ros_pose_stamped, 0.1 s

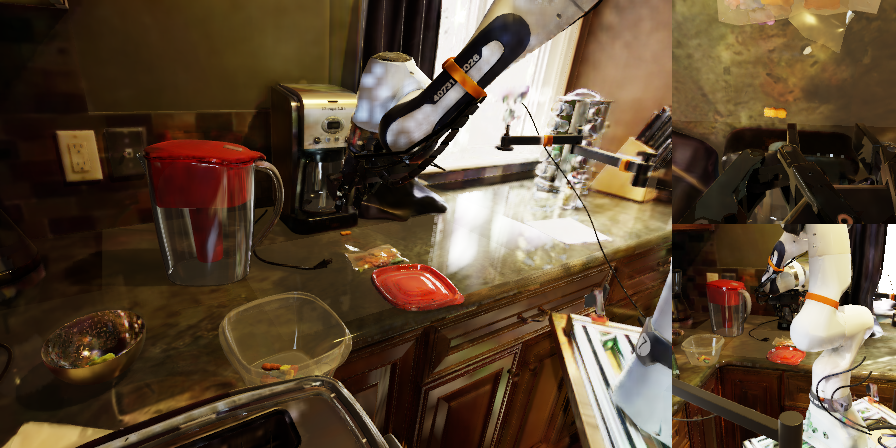R 592 -208 112, 27 -26 -93, 64 76 -3, 48. Camera 345 594 409, 30 -88 -38, -94 -34 4
pose: {position: {x: 0.5921, y: -0.2084, z: 0.1117}, orientation: {x: 0.335, y: 0.923, z: -0.077, w: 0.174}}
gripper: {position: 0.0477}

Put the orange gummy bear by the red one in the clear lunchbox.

pose: {position: {x: 0.6086, y: -0.2495, z: 0.0947}, orientation: {x: 0.359, y: 0.910, z: -0.090, w: 0.189}}
gripper: {position: 0.0473}
